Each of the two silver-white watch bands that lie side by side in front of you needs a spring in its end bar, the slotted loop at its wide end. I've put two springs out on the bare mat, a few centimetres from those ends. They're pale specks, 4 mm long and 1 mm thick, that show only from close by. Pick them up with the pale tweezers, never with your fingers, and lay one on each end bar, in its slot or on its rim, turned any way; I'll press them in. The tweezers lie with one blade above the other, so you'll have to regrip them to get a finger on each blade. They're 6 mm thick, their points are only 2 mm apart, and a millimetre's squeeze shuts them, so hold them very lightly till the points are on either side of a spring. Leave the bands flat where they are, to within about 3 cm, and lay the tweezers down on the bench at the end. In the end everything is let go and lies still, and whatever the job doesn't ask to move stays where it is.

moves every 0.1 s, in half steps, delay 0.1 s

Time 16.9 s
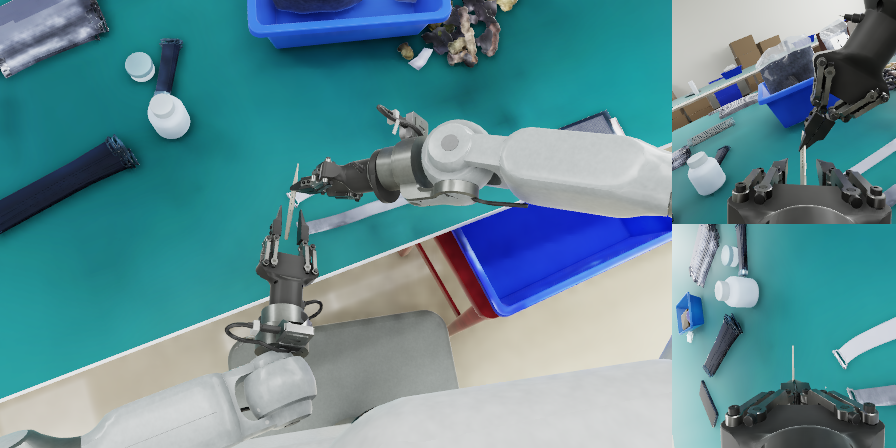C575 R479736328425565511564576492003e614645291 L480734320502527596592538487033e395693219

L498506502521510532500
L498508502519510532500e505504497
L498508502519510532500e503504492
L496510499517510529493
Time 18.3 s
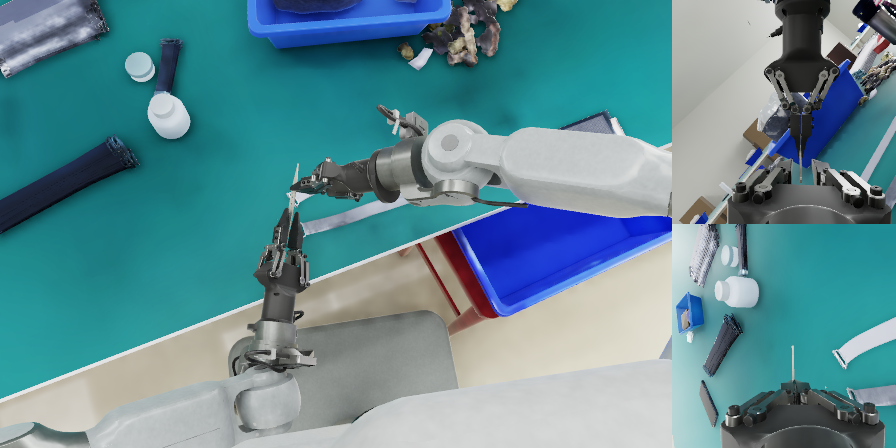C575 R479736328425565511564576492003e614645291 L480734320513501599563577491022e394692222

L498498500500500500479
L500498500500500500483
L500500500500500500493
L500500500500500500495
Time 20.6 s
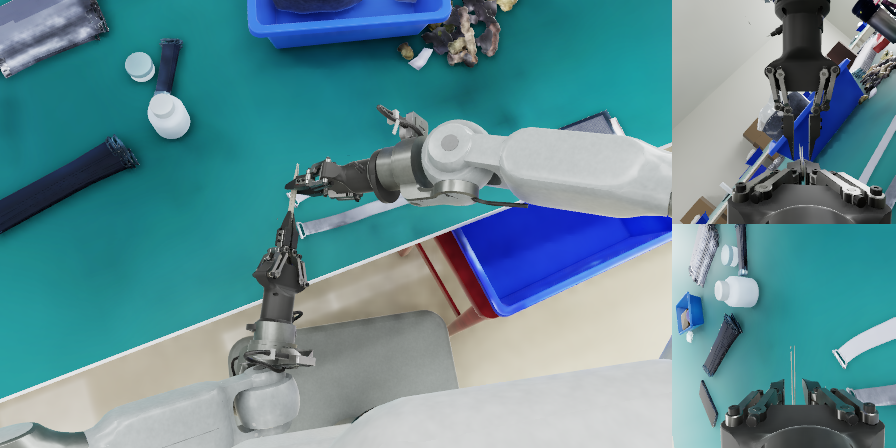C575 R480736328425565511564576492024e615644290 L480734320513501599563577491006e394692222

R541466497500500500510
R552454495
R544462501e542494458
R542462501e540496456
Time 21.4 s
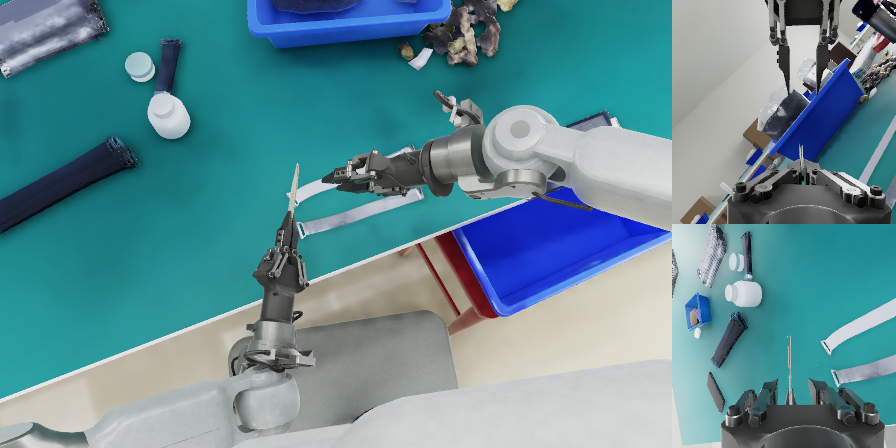C575 R497721325424565510564576491036e629638276 L480734320513501599563577491006e394692222

R540466501 Le502504486
R533472499
R520480501
R514484500
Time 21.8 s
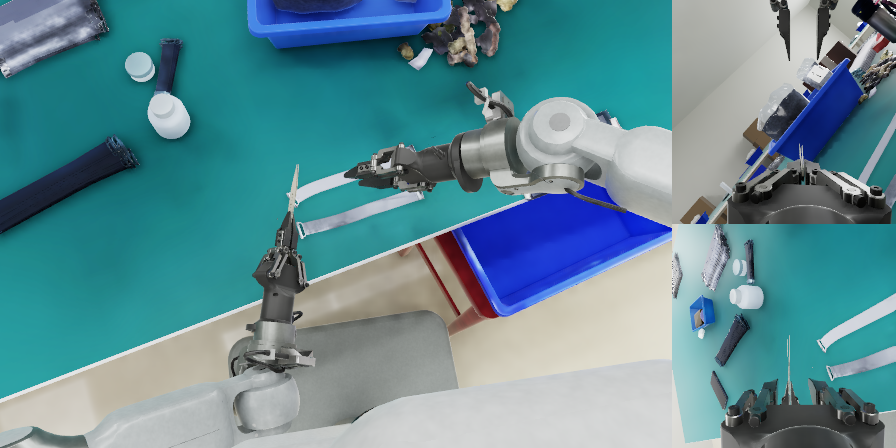C575 R505715325425565510564576491036e634635269 L480734320513501599563577491006e394692220

R514484498
R514486500
R512488500
R510490500
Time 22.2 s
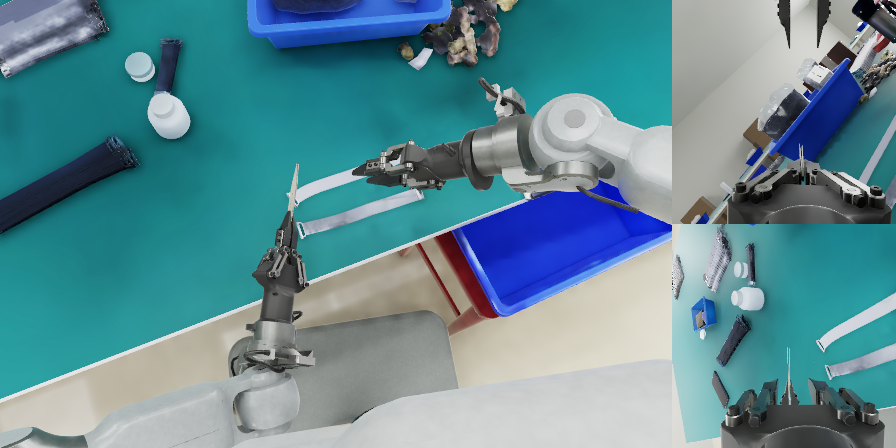C575 R507713325425565510564576491036e636634266 L479734320513501599563577491006e394692220

R508490499
R508490499
R506490499
R506492499
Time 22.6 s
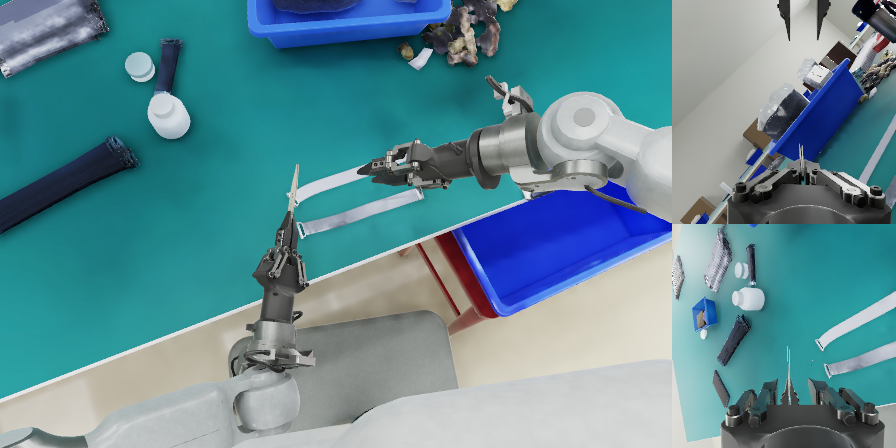C575 R509711324425565511564576491036e637634264 L480734320513501599563577491006e394692220

R504494499
R502496500
hold
hold
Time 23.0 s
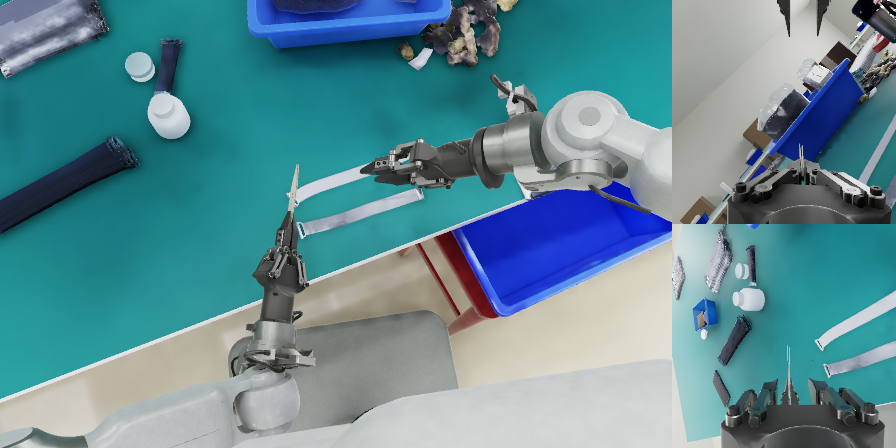C575 R510710324425565511564576491036e637633263 L480734320513501599563577491006e394692220

hold
L496500499495498495500
L492500497490494490500
L487498494482490485500
L485498493477486480500
L485494493475484478500
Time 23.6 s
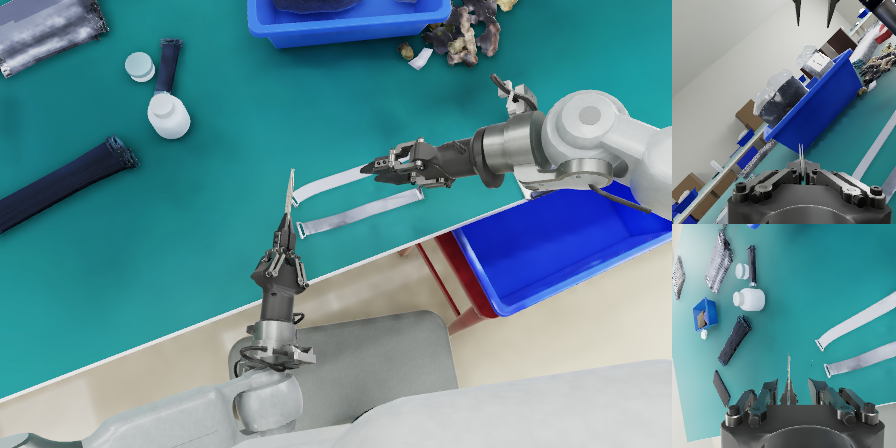C575 R510710324425565511564576491036e637633263 L478735319508510599570570487006e394692218

L485494491475486478500
L483494491477486478500
L483494493477486478500
L485494493475486478500
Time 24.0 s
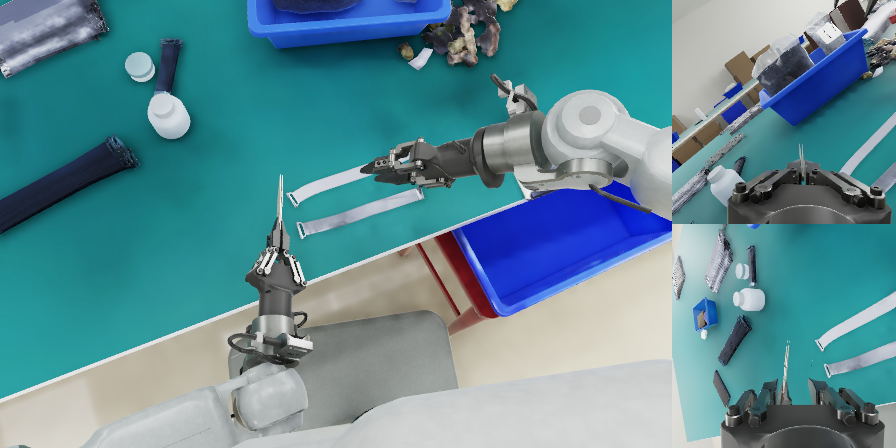C575 R510710324425565511564576491036e637633263 L474736317500528596582555484006e393692214

L483494493475486478500
L486494489477484478500
L486496487477484480500
L493500483475486478500
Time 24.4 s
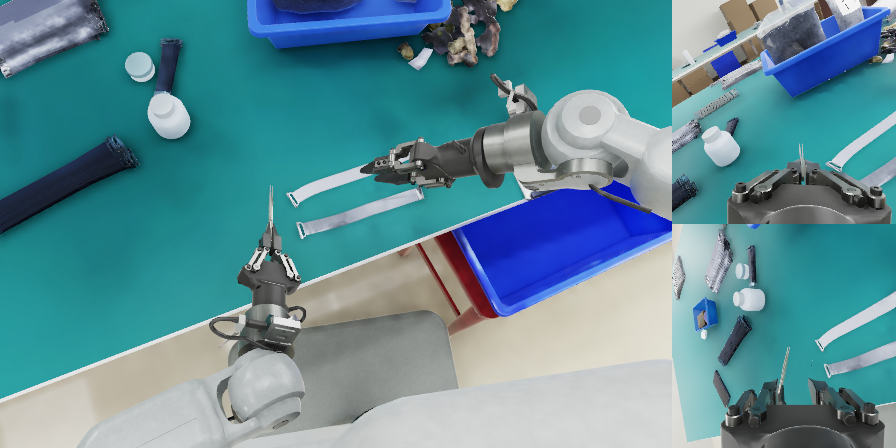C575 R510710324425565511564576491036e637633263 L471736315496546589592537485006e393692211

L495498481477486478500
L498502475477486478500
L499504471475486478500e499500504
L498506473477486480500e494496511
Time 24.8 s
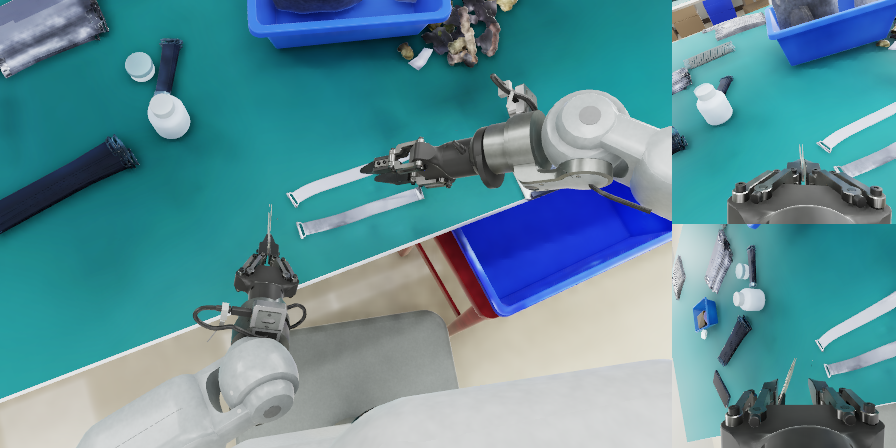C575 R510710324425565511564576491036e637633263 L470738309496563578598519490006e395693208

L499502484484488485500
L498502487488492488500
L500506488491494490500
L497508491493494495500e487488516
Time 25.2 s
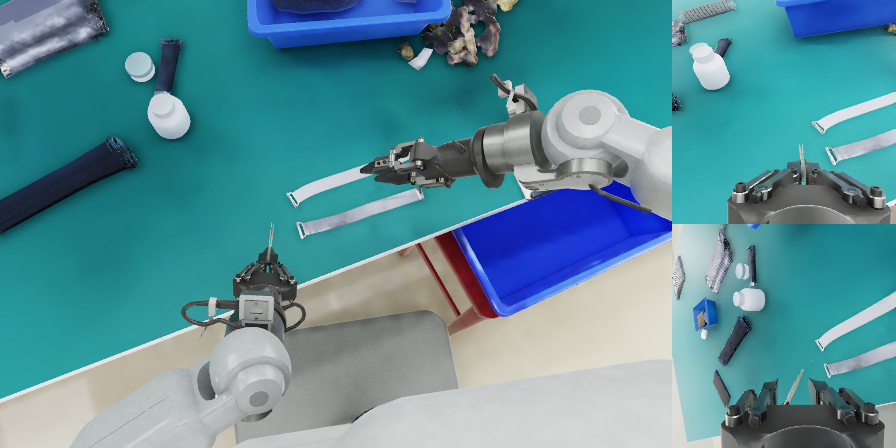C575 R510710324425565511564576491036e637633263 L471739305498572569600507496006e395693209

L500512490493496495500e484486524
L496508497496498497500
L499510494494498497500
L497512493493496495500
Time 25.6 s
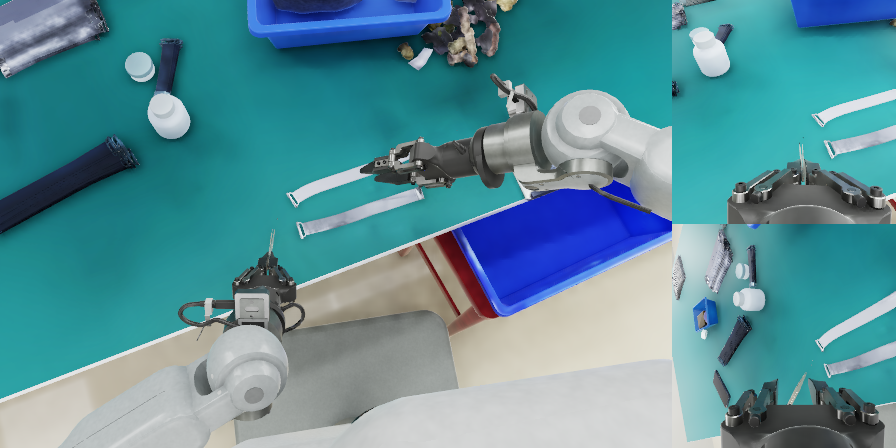C575 R510710324425565511564576491036e637633263 L471741303499575566600502498006e393691211

L497508495494496497500e487488514
L496506497e489490514
L496502501
L496504499
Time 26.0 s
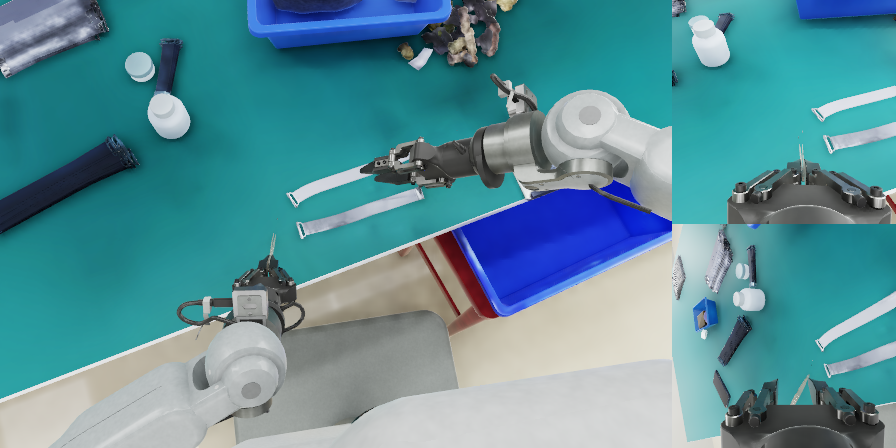C575 R510710324425565511564576491036e637633263 L471742302500577564600500500006e392691213

L498502500
L498502500
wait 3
L497504508
L498508514
L497506516
L498504514e491492517
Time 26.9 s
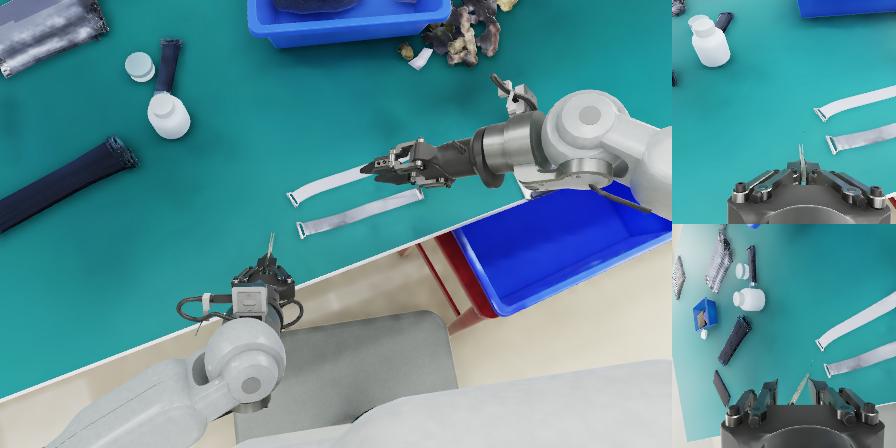C575 R510710324425565511564576491036e637633263 L470744304499577563600501500006e392690214

L498502510e489488518
L499504508
L501506506
L501506506
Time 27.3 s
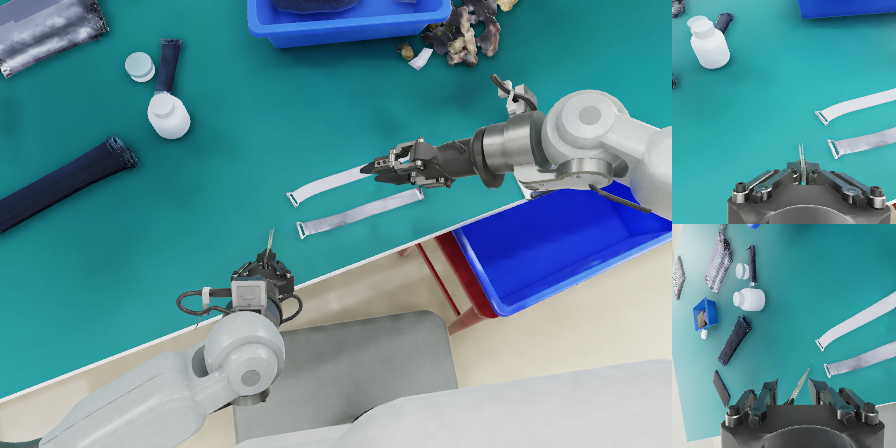C575 R510710324425565511564576491036e637633263 L470744305499577563600501500006e391689216

L503504507
L503502505e494494509
Le492492509
hold
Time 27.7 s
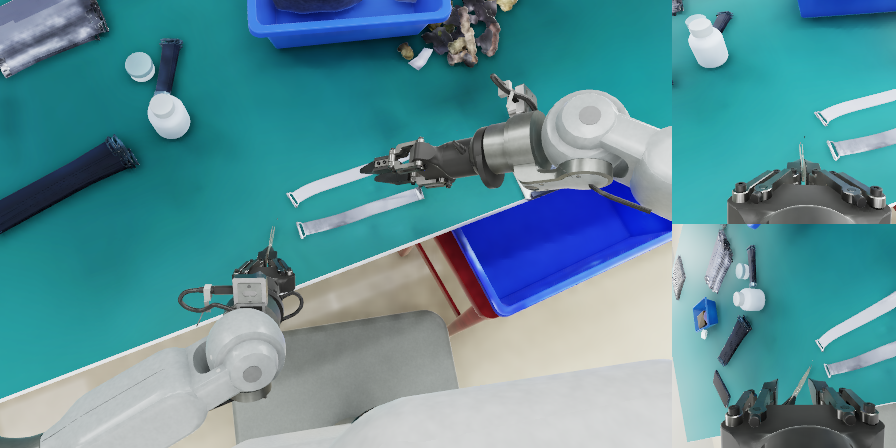C575 R510710324425565511564576491036e637633263 L470745306500577563600501500006e391689218

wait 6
L500502502
hold
L502502502
L502502502e492492509
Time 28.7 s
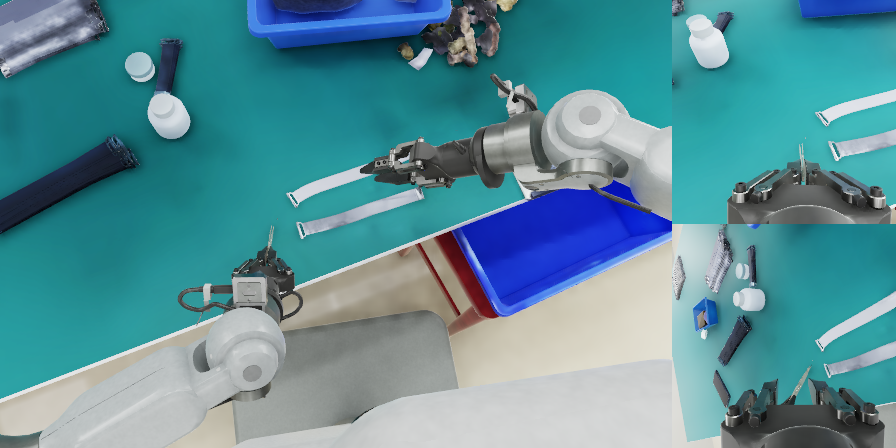C575 R510710324425565511564576491036e637633263 L470745307499577564600501500006e390689218

L502502502e492490511
L500502502
L500504500
hold
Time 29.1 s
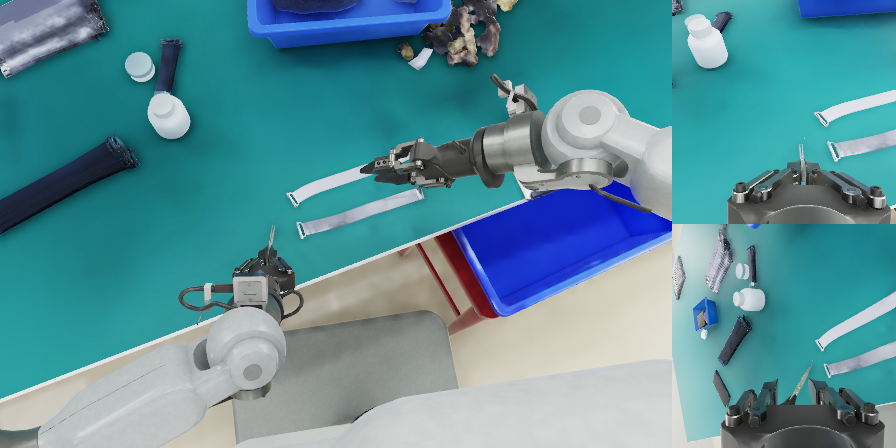C575 R510710324425565511564576491036e637633263 L470746307499577564600500500006e390688220

L500502502
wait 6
L500500500500500500490
hold
hold
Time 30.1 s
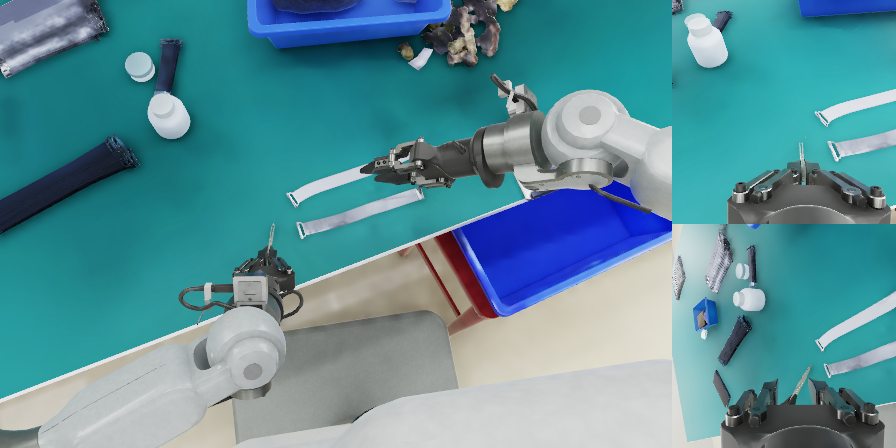C575 R510710324425565511564576491036e637633263 L470746307499577563600501500006e390688220

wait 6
L502494500
L502488502
L510486512
L519488521
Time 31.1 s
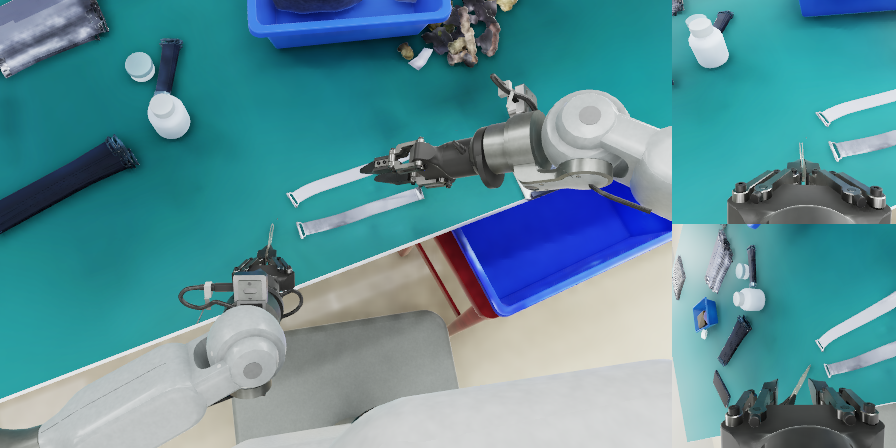C575 R510710324425565511564576491036e637633263 L470745307499577563600501500005e391688221

L522492528
L519496530
L511498518e504498527
L509498516e500494526
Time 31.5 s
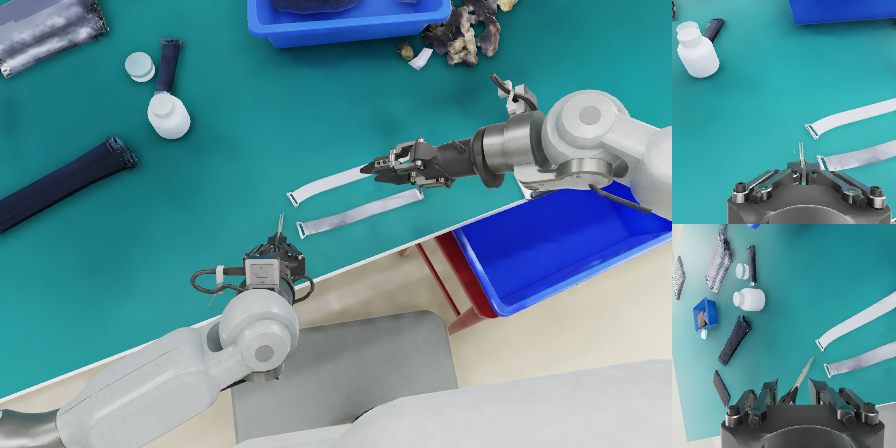C575 R510710324425565511564576491036e637633263 L474744312500577563600500500005e394692225

L511500516
L513500516
L507502509
L507500507
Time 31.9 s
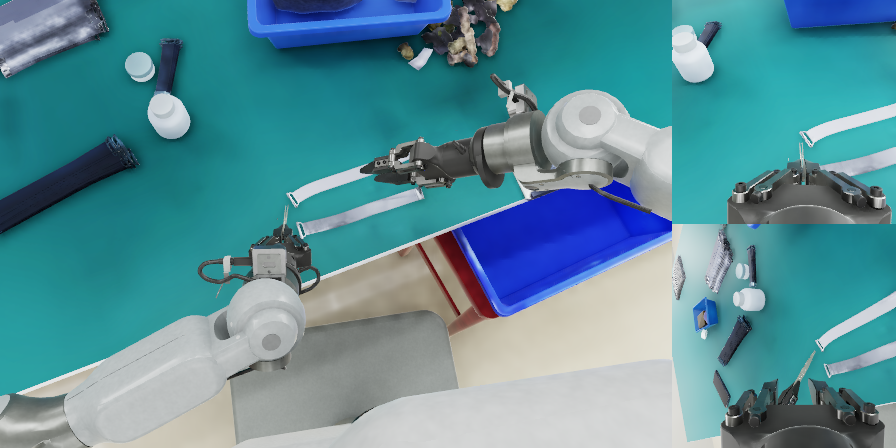C575 R510710324425565511564576491036e637633263 L476744316499577564600501500005e396692230

L507500507e499494518
L509500510e496490522
L504500511
L507502509
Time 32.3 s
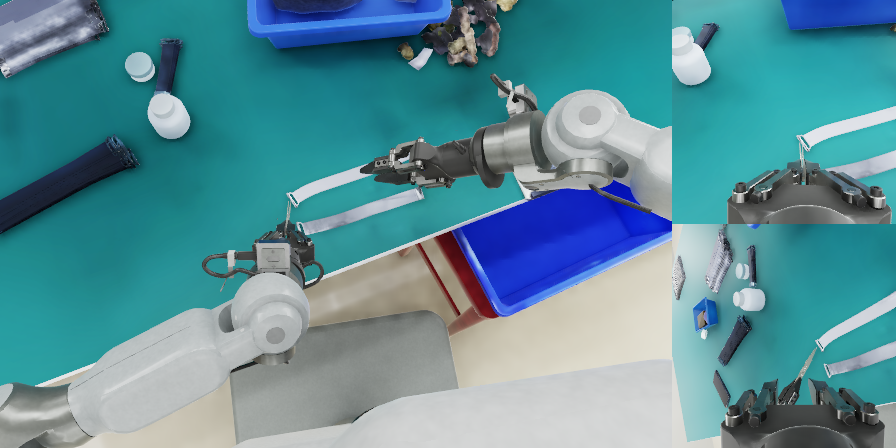C575 R510710324425565511564576491036e637633263 L478744317499577564600501500005e396691233

L507502505
L504502503
L502500500
hold
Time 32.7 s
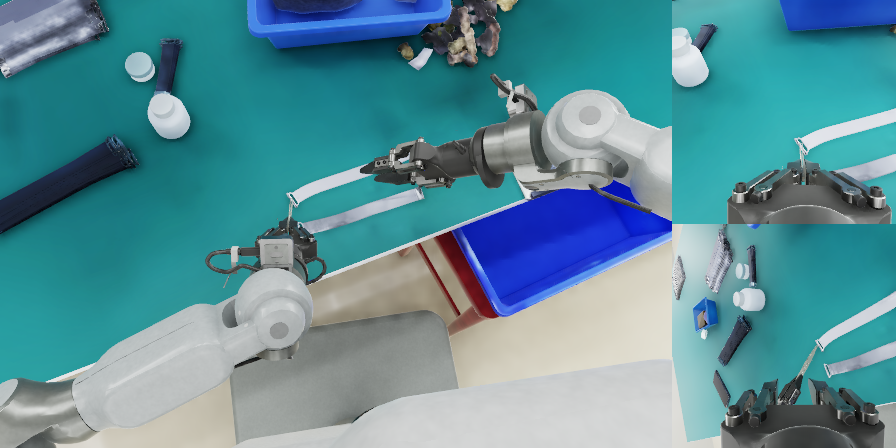C575 R510710324425565511564576491036e637633263 L478744319499577564600501500005e397692234

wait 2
L502504498500502500508
L502508498
L498508500
L496506499
L498504500
